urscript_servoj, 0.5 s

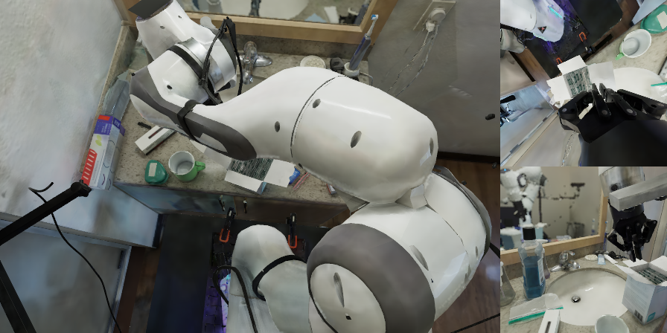R joints -89 30 119 -136 -33 95 81, 356 108 219, -21 -28 -94, 52 78 -35, 14. Camera 43 26 909, 33 1 -94, 8 -100 1
servoj([-1.5591, 0.5316, 2.0793, -2.3702, -0.5687, 1.6664, 1.4213])
rq_move(216)

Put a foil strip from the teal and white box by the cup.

servoj([-1.6851, 0.6822, 2.1395, -2.5087, -0.7404, 1.6298, 1.2926])
